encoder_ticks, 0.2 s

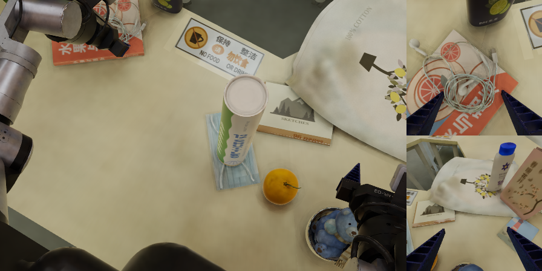R joints -11 -8 -6 -137 -14 88 -94, 437 -226 208, 79 11 -61, 15 -99 2, 103. L joints -34 43 -1 -54 53 62 117, 503 425 30, 45 -11 -89, -23 -97 1, 96. Camera 145 -8 1110, 22 12 -97, 48 -88 0
1925,1959,1974,486,1894,3046,982,103,1657,2540,2034,1430,2647,2753,3383,96

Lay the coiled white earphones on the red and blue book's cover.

1925,1959,1974,486,1894,3046,982,103,1657,2542,2035,1429,2646,2753,3381,97
